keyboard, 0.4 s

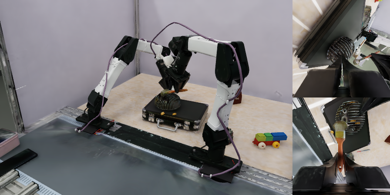R 145 463 1083, -22 91 36, 74 -8 66, 18. L 125 551 1249, 41 70 -59, 43 -71 -55, 0. Camera 670, 0 42 91, 100 0 0

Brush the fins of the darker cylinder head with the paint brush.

R> x18 L> r1 s1 k1
